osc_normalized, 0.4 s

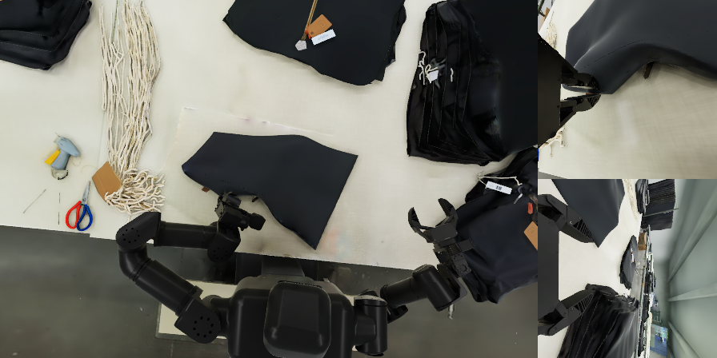R 367 -441 200, 90 36 -26, 38 -92 2, 94. L 324 257 49, 24 31 -92, -91 41 -10, 11. Camera 371 90 1232, 3 0 -100, 7 -100 1

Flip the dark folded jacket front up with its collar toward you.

[0.000, 0.000, 0.000, 0.000, 0.000, 0.000, -1.00, 0.044, 0.020, 0.186, 0.001, 0.013, -0.115, 0.16]
